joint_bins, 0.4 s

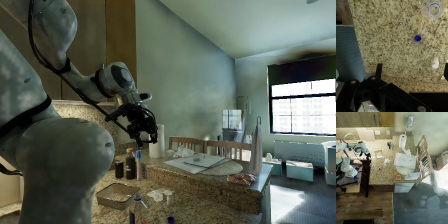R joints 0 -37 27 -154 -4 126 30, 365 115 365, 21 -28 -94, 9 96 -26, 88. Camera -120 -338 490, 81 59 1, 59 -81 -2

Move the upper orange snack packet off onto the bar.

78 167 153 151 95 153 183 254
